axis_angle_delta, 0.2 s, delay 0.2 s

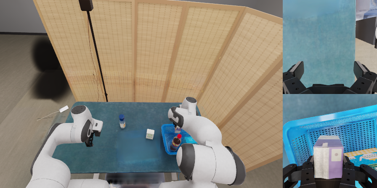R 478 -338 204, -2 1 -100, -10 -100 -1, 38. L 297 292 298, 0 0 -100, -100 0 0, 85. Camera -85 -13 1155, 69 0 -72, 3 -100 3

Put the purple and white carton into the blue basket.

right position: -0.1 -5.2 -3.8; rotation: -0.05 -0.13 0.99 8.9; gripper: 0.0
left position: 0.0 0.0 0.0
